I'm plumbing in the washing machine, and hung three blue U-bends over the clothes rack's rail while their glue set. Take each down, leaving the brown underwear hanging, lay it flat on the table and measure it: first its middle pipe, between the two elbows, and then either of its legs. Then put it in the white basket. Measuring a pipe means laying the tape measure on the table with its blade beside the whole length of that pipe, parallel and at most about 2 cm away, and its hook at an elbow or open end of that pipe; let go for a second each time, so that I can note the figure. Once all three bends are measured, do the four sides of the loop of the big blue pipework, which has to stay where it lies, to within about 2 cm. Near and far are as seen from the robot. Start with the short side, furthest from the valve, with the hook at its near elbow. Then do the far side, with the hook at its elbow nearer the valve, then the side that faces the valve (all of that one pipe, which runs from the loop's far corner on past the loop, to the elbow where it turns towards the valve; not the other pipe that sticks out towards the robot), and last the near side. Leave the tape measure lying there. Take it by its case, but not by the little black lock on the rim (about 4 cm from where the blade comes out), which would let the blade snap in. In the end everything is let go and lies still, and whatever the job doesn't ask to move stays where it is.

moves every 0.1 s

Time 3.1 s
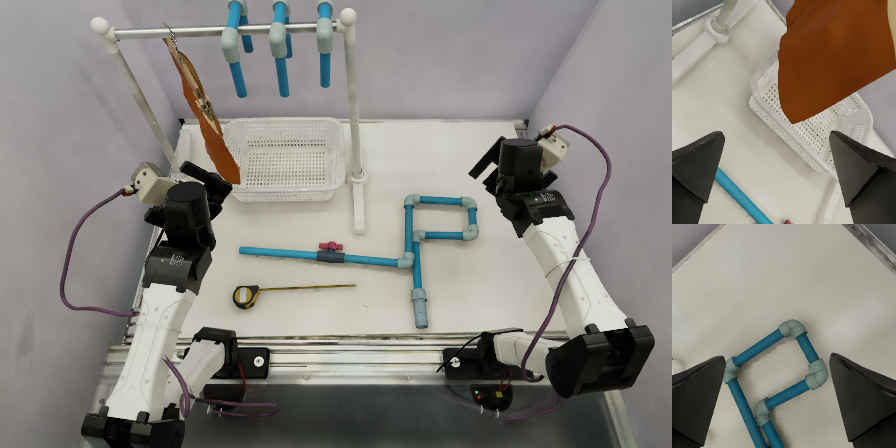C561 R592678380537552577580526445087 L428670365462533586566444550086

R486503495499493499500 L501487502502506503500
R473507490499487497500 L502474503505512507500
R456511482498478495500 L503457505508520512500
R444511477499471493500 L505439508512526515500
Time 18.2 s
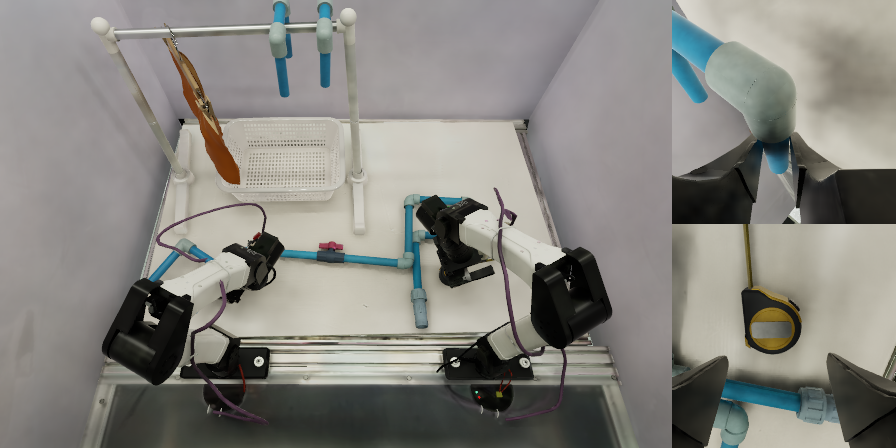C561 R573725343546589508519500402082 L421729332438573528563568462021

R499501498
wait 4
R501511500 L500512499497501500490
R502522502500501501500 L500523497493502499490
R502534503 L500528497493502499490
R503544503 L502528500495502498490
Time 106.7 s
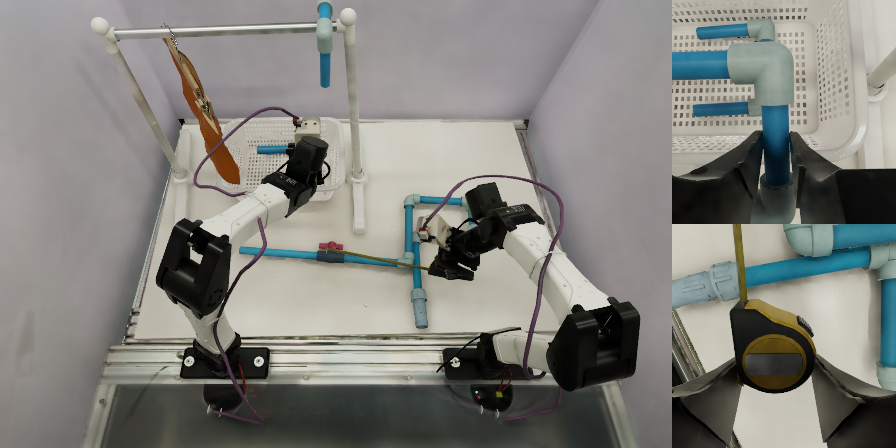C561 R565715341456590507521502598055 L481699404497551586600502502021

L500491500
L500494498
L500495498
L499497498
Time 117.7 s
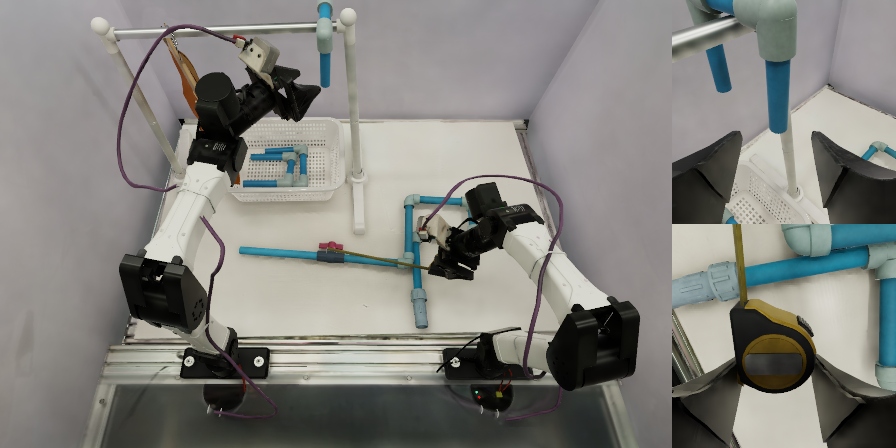C561 R566715342456590508521502598055 L487630407572486568569500427056

L530502531498499501494
L526506528497498501495
L519507523497498502500
L509506513498497502500
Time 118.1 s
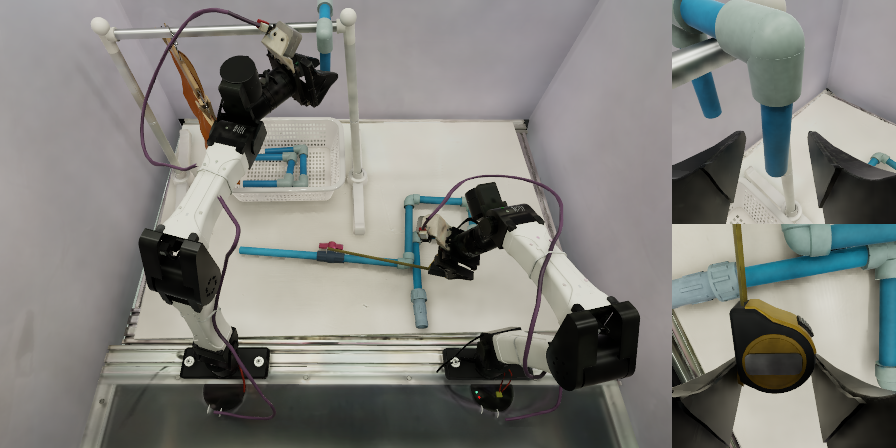C561 R566715342456590508521502598055 L495630415572488568568499427051

L504503506499498502500
L501504502
L501504501
L502504501500499502460
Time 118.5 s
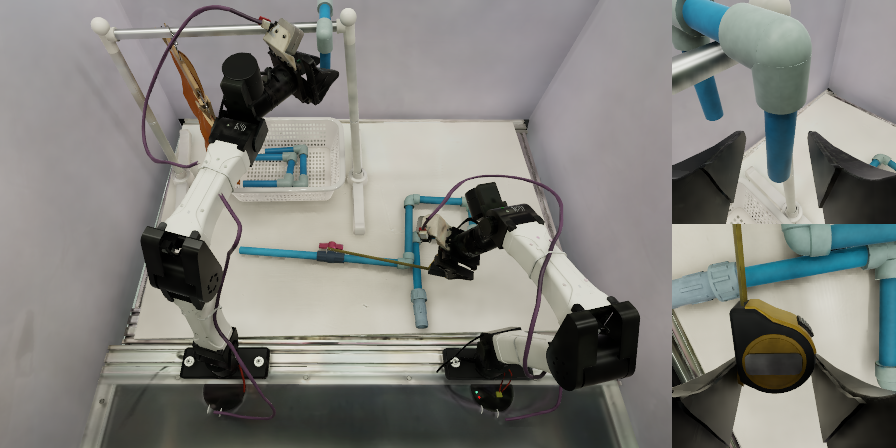C561 R566715342456590508521502598055 L495630416572488568569498427045

L502504501500498502460
L502503501500499501461
L500504501500499501480
L499504501499499501480
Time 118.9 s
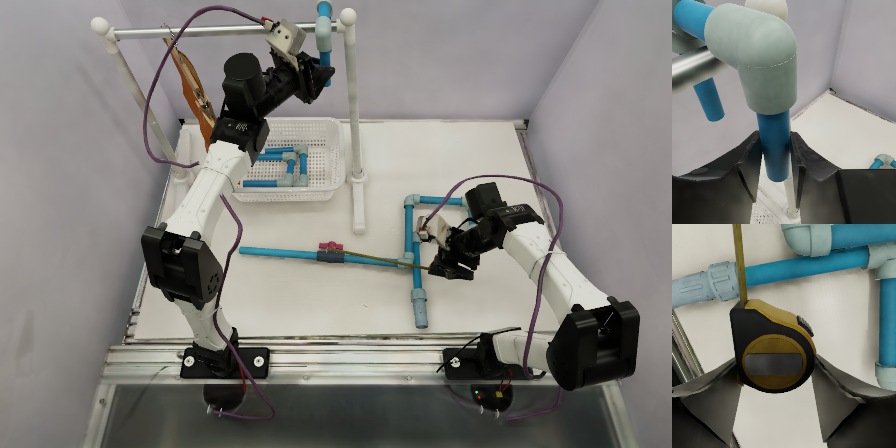C561 R566715342456590508521502598055 L496630416572488569569500428021

L499504501499499500480
L499490500503499500490
L500476500507500501490
L500461495513500503490
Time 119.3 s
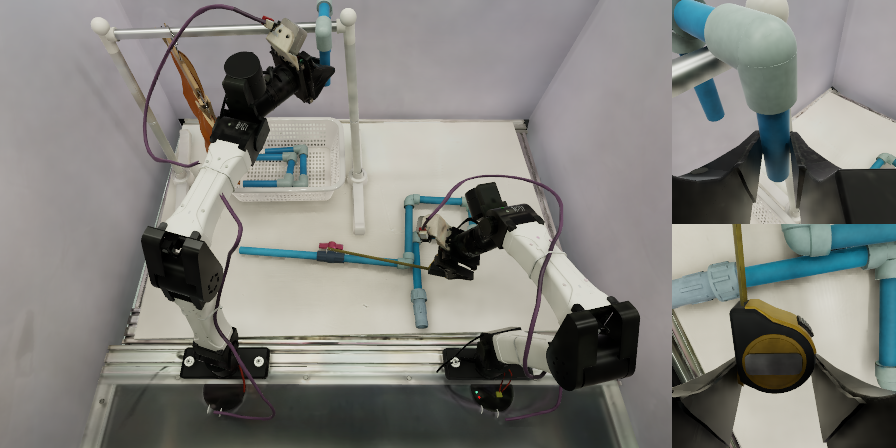C561 R566715342456590508521502598055 L496630416571489569570501428021

L501445490521500504490
L501433483528500505490
L503425477533501506490
L503424470531502506490
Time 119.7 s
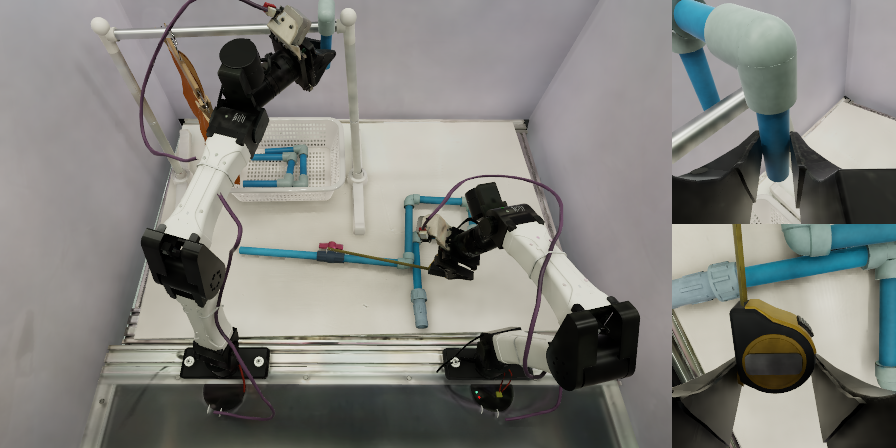C561 R566715342456590508521502598055 L497617414572482567569517430021

L502426464528503506490
L502438451519504504490
L502449439510505503490
L501468429504502502490
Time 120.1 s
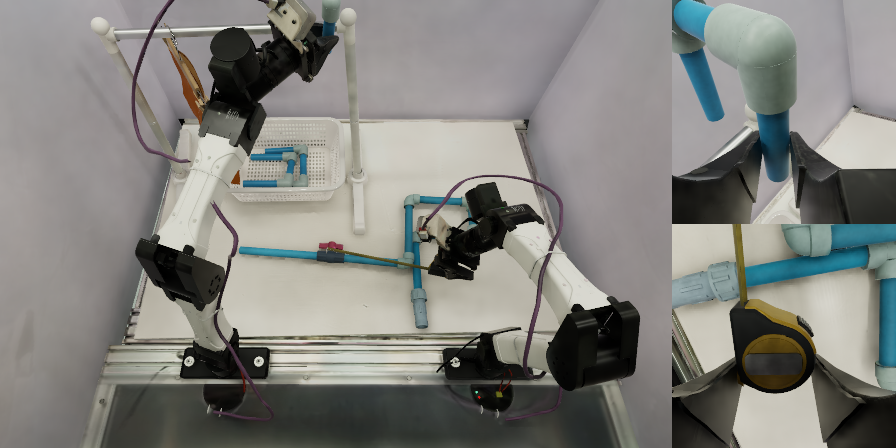C561 R566715342456590508521502598055 L499606406575478563567528431021

L499476421502498501490
L496487421501493501490
L493496428500489502490
L488509439498485503490
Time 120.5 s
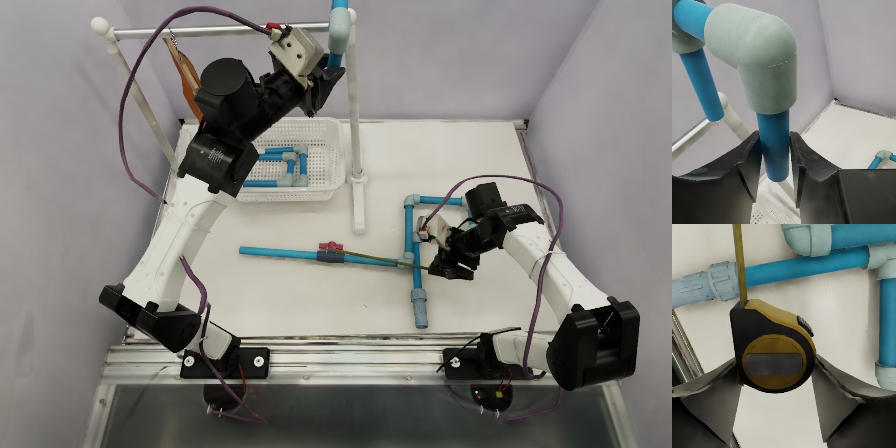C561 R566715342456590508521502598055 L501603383575482564566529431021

L484521449495482505490
L476535457492479508490
L469540462490478510490
L460547469489477512490
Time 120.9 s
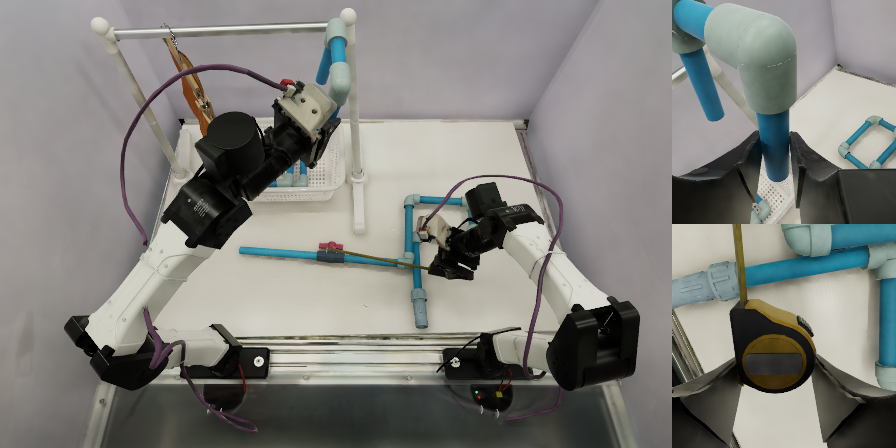C561 R566715342456590508521502598055 L497615364566497575573529438021

L454551475488476513490
L452555478488476514490
L452558479487477515490
L454559478486478515490
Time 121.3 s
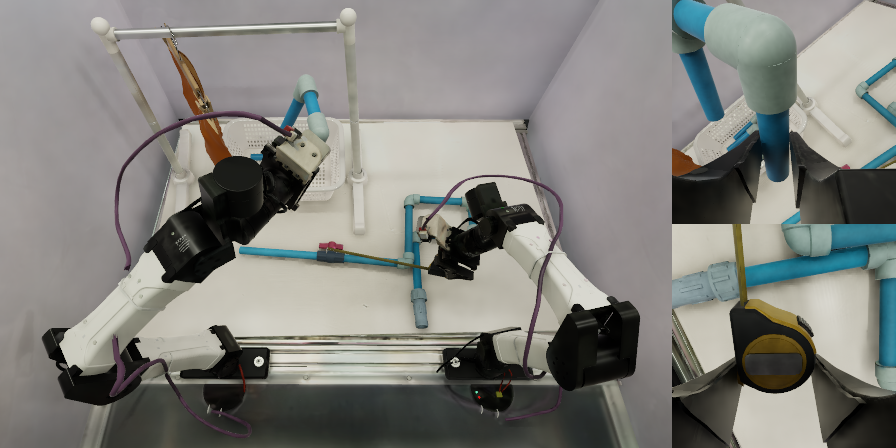C561 R566715342456590508521502598055 L485633355549518585578536448021

L454559477486478514490
L455560476485477512490
L455561476485477512490
L454562476485476512490
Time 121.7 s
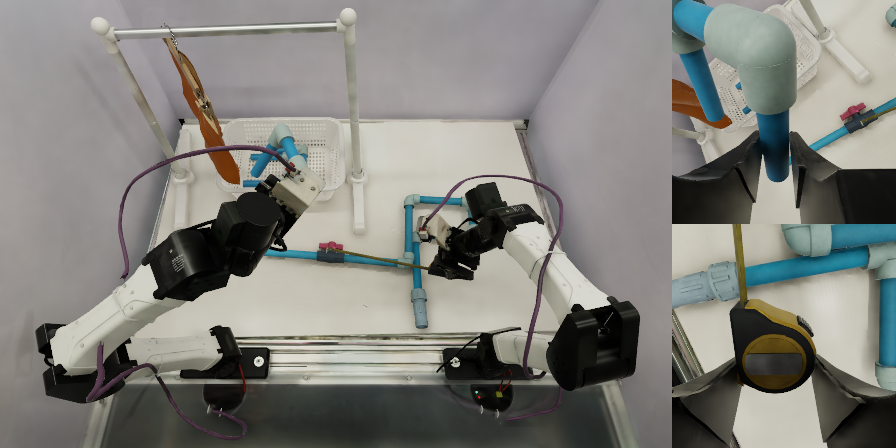C561 R566715342456590508521502598055 L474651346529539588578543455021

L453563476485476513490
L451564477485475513490
L449564478484475514490
L447563480484474514490
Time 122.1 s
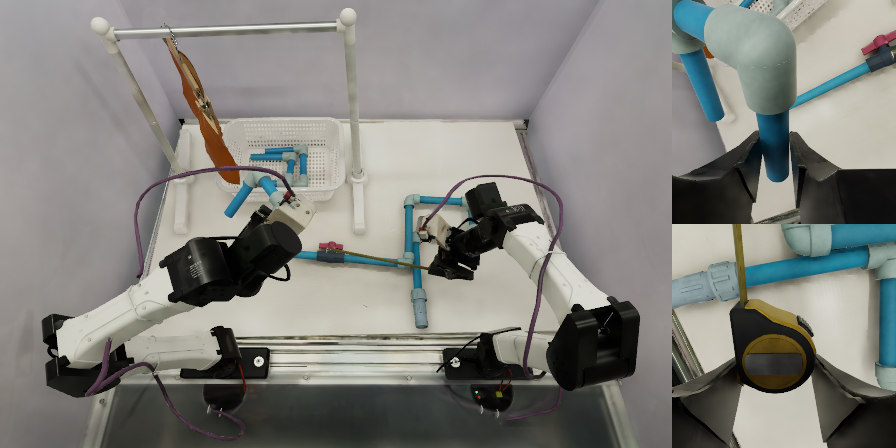C561 R566715342456590508521502598055 L462670339506557582578549461021

L446562481484475515490
L446562483484475516490
L445562484484476517490
L448562484482477517490
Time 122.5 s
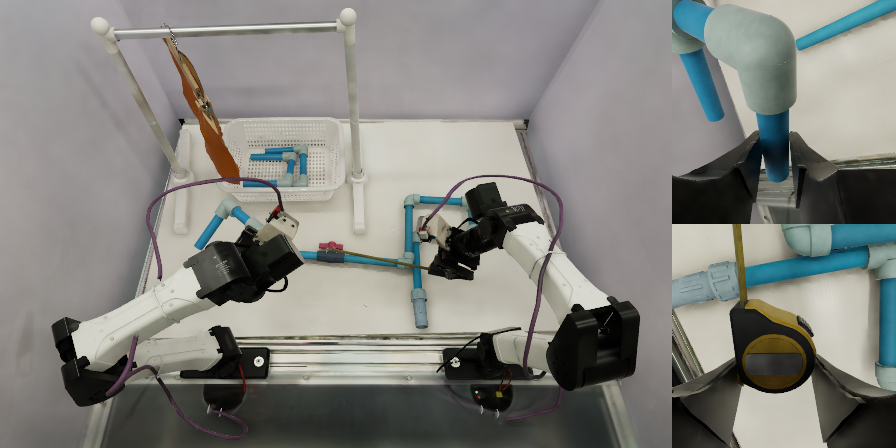C561 R566715342456590508521502598055 L446689334477568569576557469021

L451562484481478516490
L453562485481479516490
L455562485482481515490
L464564492486486512490
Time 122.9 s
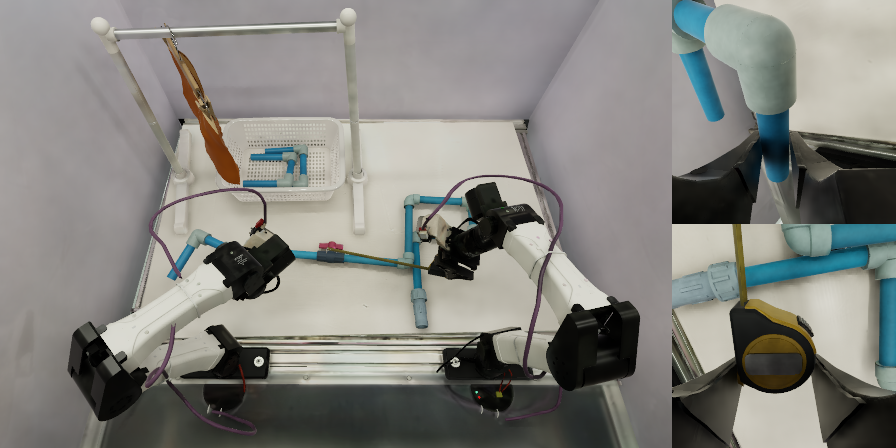C561 R566715342456590508521502598055 L431707329450573546572565474021

L473566498489490509490
L486559505496495505490
L495551511
L501531512505500499490
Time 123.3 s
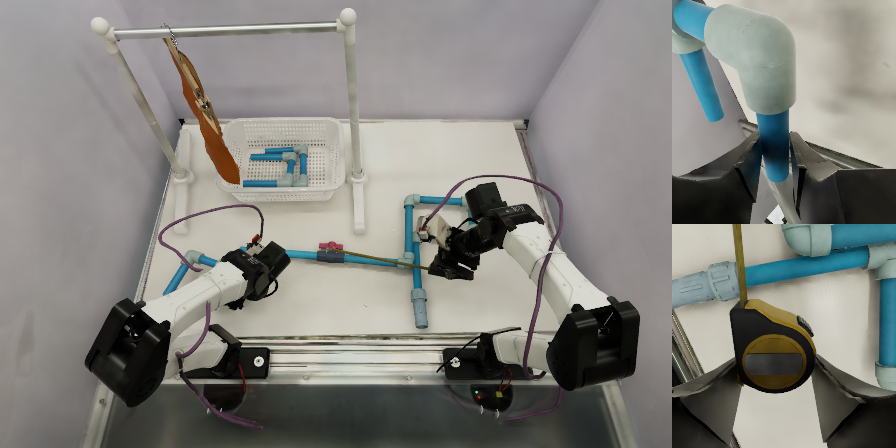C561 R566715342456590508521502598055 L425725328441573534568567472021

L501516511505500498490
L500506507505499499490
L497503502
L496503499
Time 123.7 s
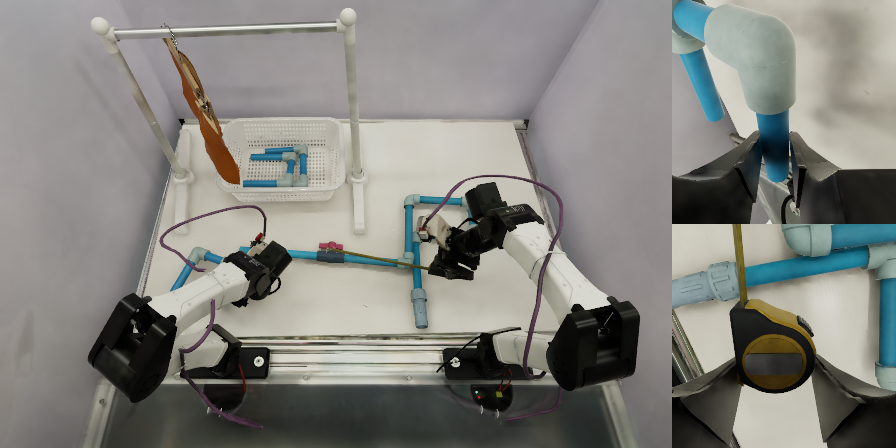C561 R566715342456590508521502598055 L427728331444574538570567474021

L494502497
L494502497
L495500497
L496499499
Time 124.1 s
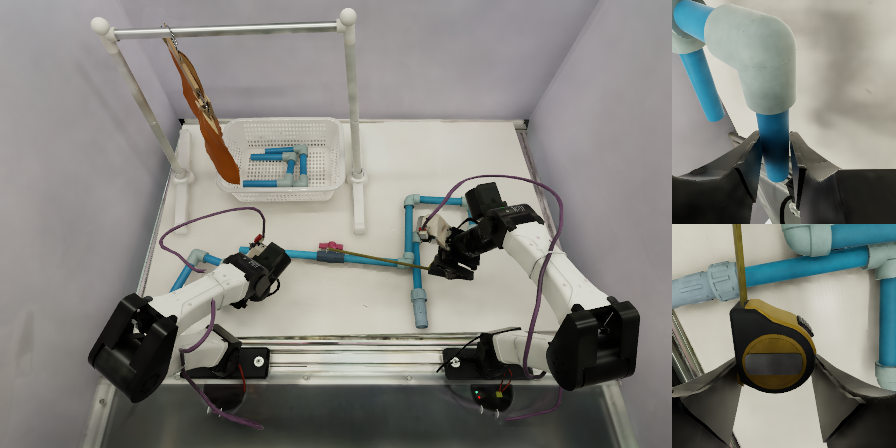C561 R566715342456590508521502598055 L426729330443574537570567474021

L498498500
L498498500
L498498500
L498499500
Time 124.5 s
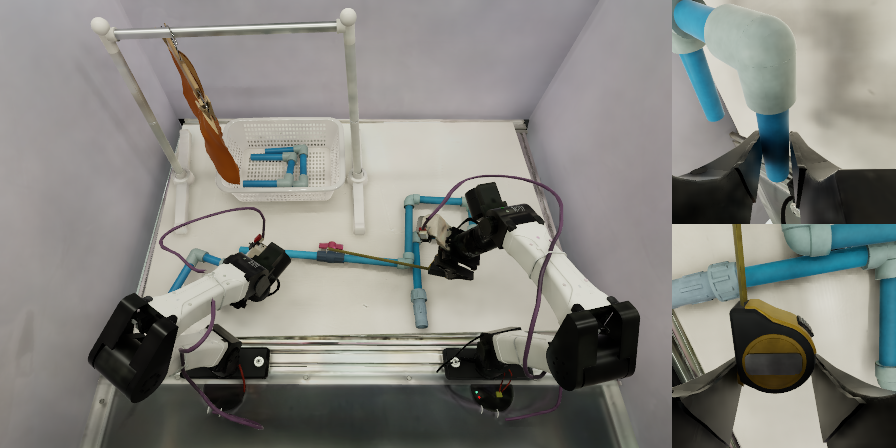C561 R566715342456590508521502598055 L426728330443573537569567474021

hold
hold
hold
hold
L500513499498503501490
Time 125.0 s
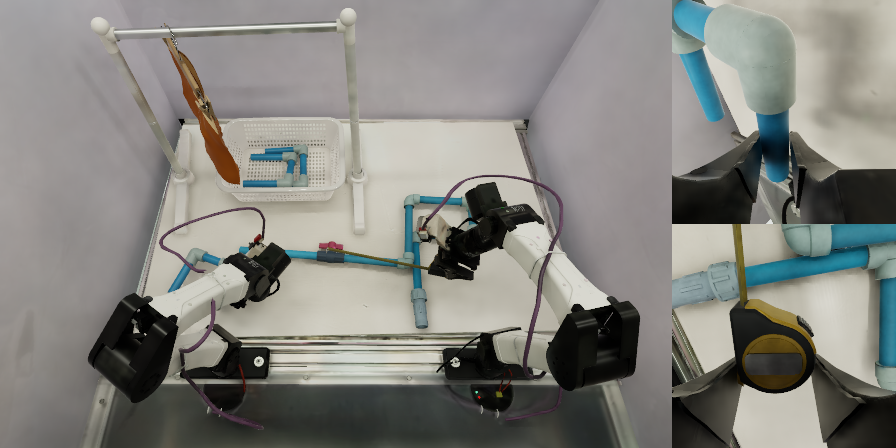C561 R566715342456590508521502598055 L425728330442572537569568475021

L500525499496505502490
L501530500496505502490
L503527504498505500490
L507515509501504498490
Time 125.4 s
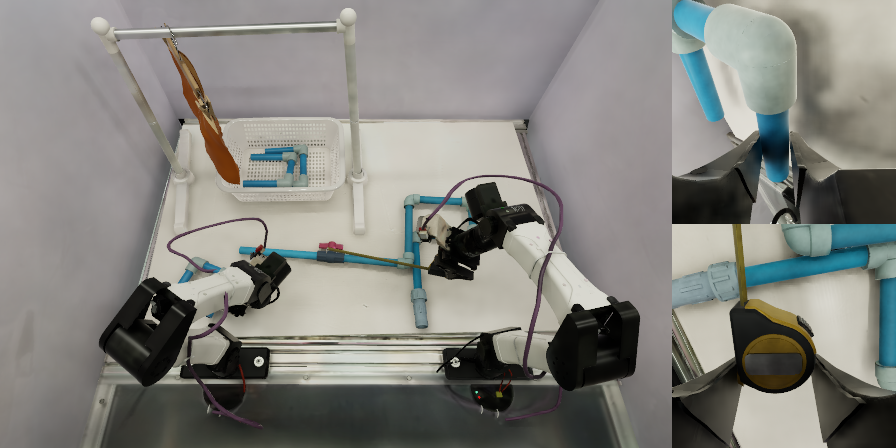C561 R566715342456590508521502598055 L423736327440572534565569469021

L507508509503503497490
L507503508502503497490
L504501505501503498490
L502500503500503499516
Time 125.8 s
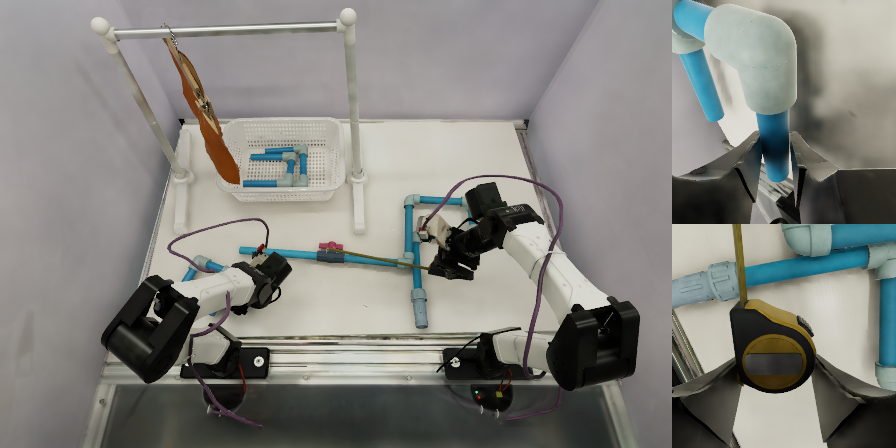C561 R566715342456590508521502598055 L424737329441572537566569470021

L502499503499503499516
L500497504500502499517
L499496504
L505485500
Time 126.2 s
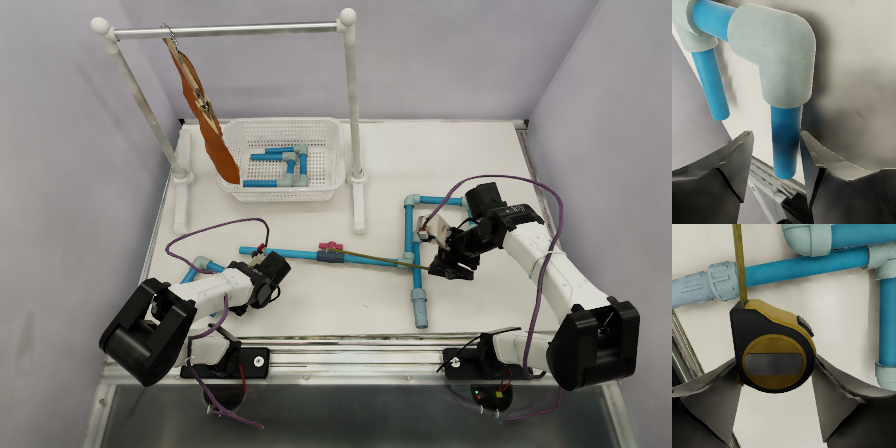C561 R566715342456590508521502598055 L424736330441571538565570470037

L511474496
L515464495499498496500
L517459494500494495500
L509469496501486492506
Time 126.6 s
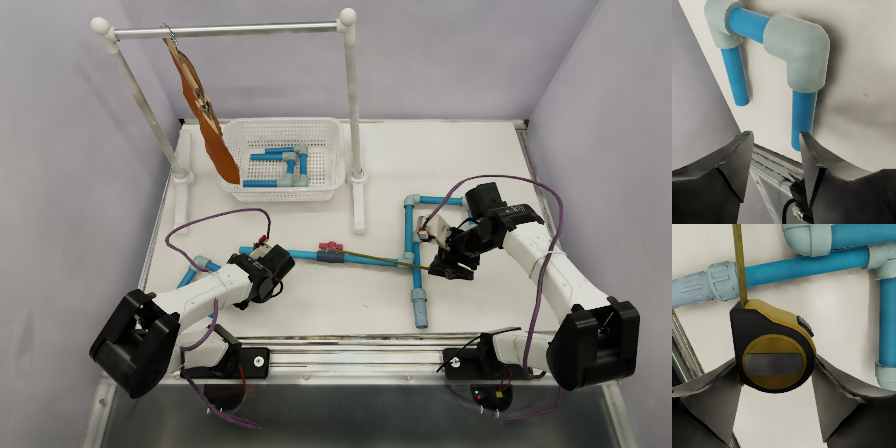C561 R566715341456590508521502598055 L427727331442571540567569474038

L502482496501482490506
L497493499502478488509
L498498504503477485505
L502500509504478483507
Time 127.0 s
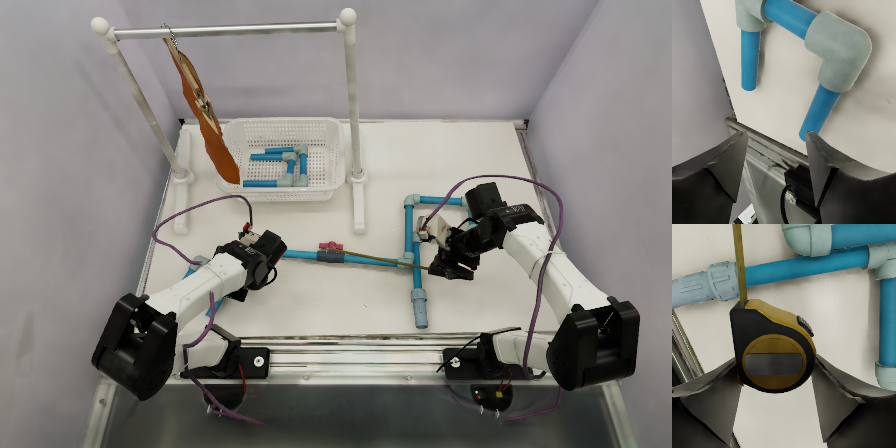C561 R566715341456590508521502598055 L424723331439573531574566492047

L505501512505478482500
L507502514506478481507
L509502516507479480505
L509503518509479480508
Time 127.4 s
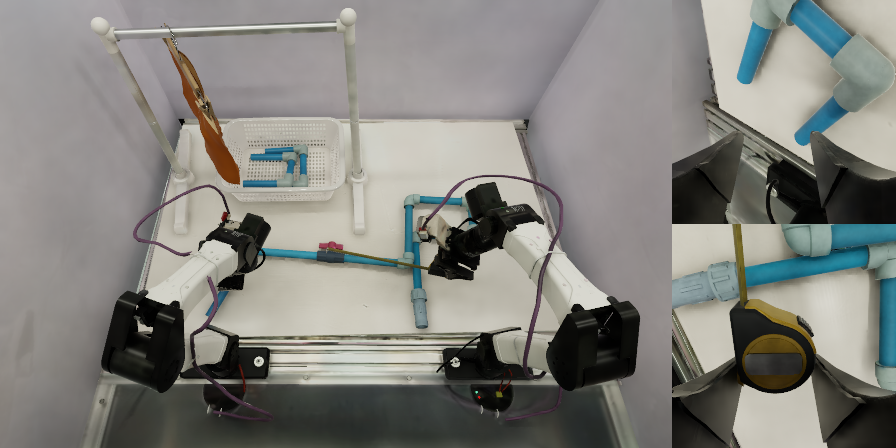C561 R566715341456590508521502598055 L421723333440577520580559513055

L510502520510479480505
R487501497500501500490 L510502521510478480507
R474503494500503500490 L510501522511478480500
R455505491500505500490 L510501523511478480507
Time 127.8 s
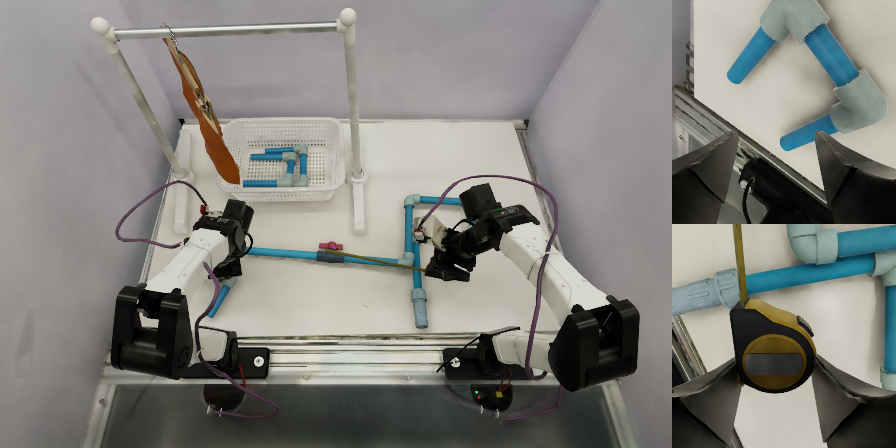C561 R562716340457590506520503598055 L419723337445583513580548535063

R442506490501507500490 L510501523511478480505
R436505493503510501490 L510501524512478480507
R434505497504513501490 L510500525512478480500
R433508499503515501490 L510500525513478480507
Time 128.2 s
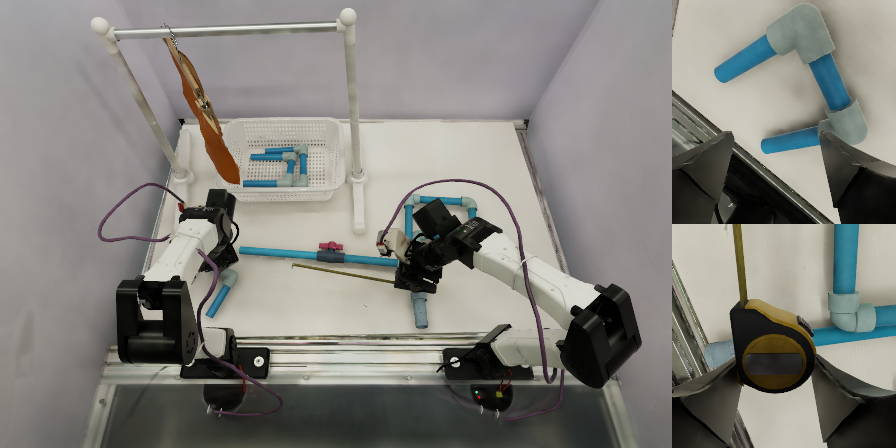C561 R543719333459591505520504598055 L418723340452587507574536557071

R431508501503516501490 L510499526513478480505
R428503503505516503490 L510499526513478480507
R423496506507516505490 L510498527513478480505
R418492508509515507490 L510497528513477481507
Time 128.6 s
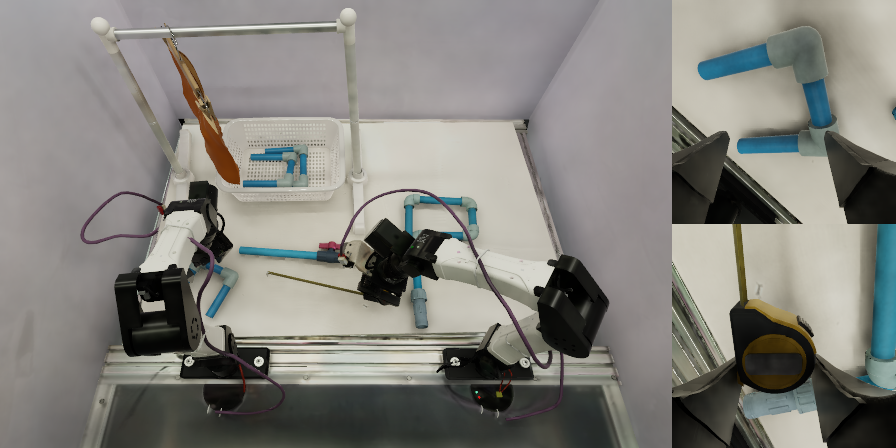C561 R524725329464593506527505596055 L416724344461592504562523575079

R417492508508515507490 L509496529513477481505
R418497510507513507490 L509496528513478481506
R419500513506512507490 L509496526513479482500
R422505520506510507490 L511496522510486485500
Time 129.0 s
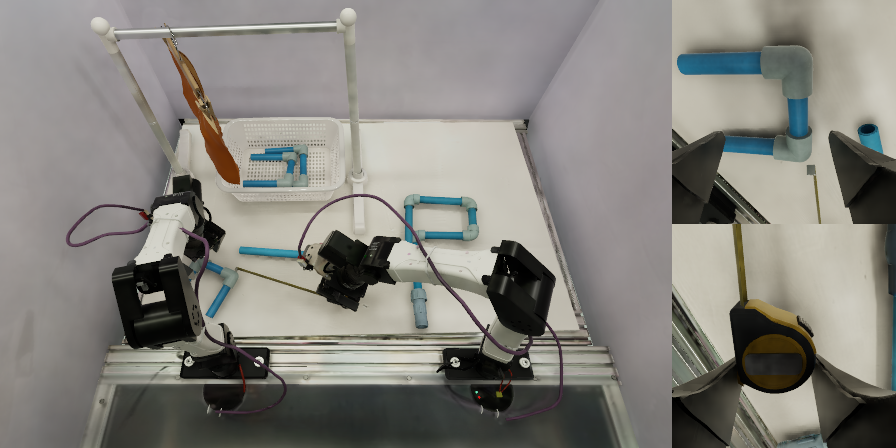C561 R503728328465593509534503594055 L415724348469595503546512588085

R424507524506509507490 L513495519509492488500
R435506526506507507490 L513495517507497490500
R445503524506505507490 L512495515507499492500
R462495518506503507490 L511495515506499493500
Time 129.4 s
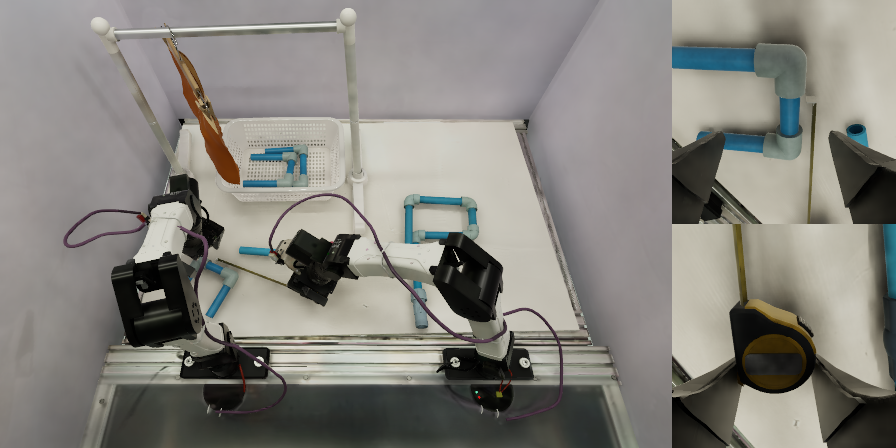C561 R487735334465593512539503592055 L416724349472596504542508591085

R473489513506502507490 L510495514506500493500
R481486509506502506490 L509495513505500494500
R483485509506502506490 L507497510504500495500
R483485509506501506490 L505499505502500497500
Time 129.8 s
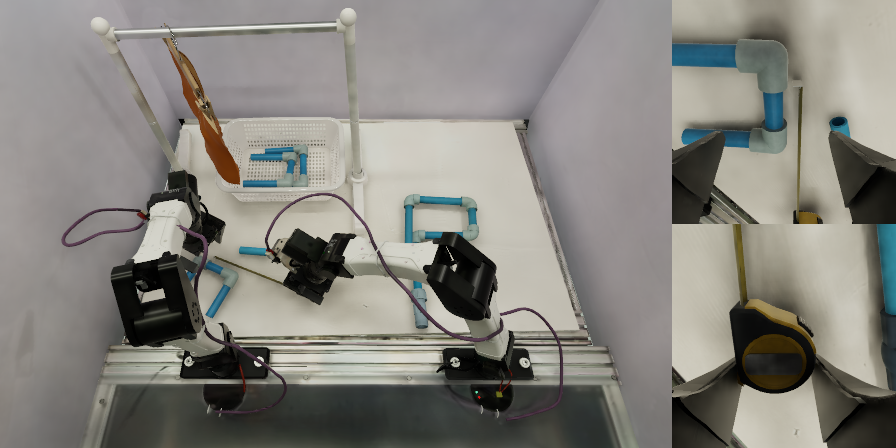C561 R486735335465593513540503592055 L418723352477597508541502591085

R483486508506501506490 L503500502
R485487507505501506490
R489491505504501504490
R494495503502501503490
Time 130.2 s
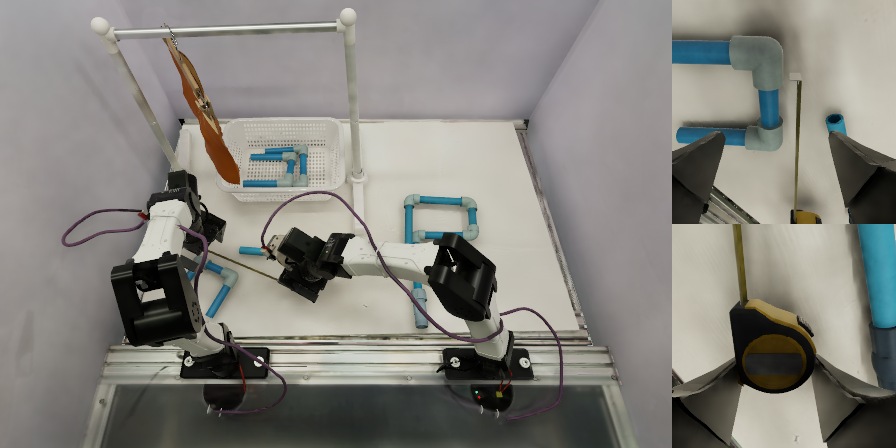C561 R482733336461591516540501592055 L419723352478597509541501591085

R498497503
R499498501
hold
hold
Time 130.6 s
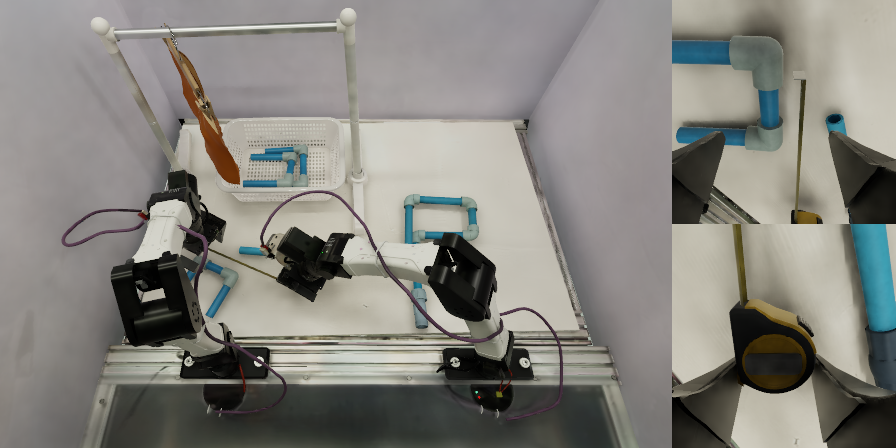C561 R481732337460590518541500591055 L419723352478597509541501591085

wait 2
R497503496
R492506492500501500490
R492511492
R493515493
R495520497
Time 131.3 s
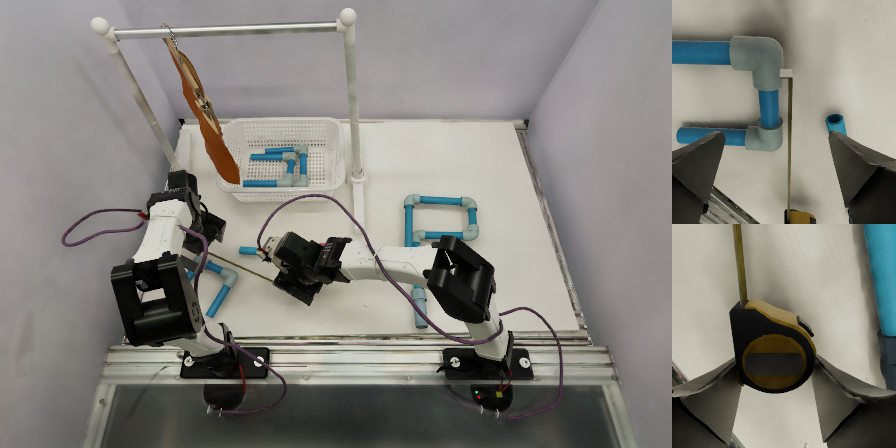C561 R479733334459589518541500591055 L419723352478597509541501591085

R499524500
R502522500499501497490
R504519499499501497490
R506517498499501496490
